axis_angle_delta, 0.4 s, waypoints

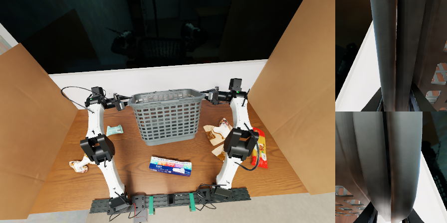R 485 -238 361, 44 89 -15, 52 -11 85, 23. L 501 196 348, 30 -95 -12, -51 -5 -86, 22. Camera -63 2 894, 63 -3 -77, -9 -100 -3

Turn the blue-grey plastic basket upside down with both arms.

right position: 0.6 1.9 -4.9; rotation: 0.35 0.93 0.08 25.2; gripper: 0.0
left position: 1.3 1.6 -7.0; rotation: -0.24 0.97 0.09 25.8; gripper: 0.0
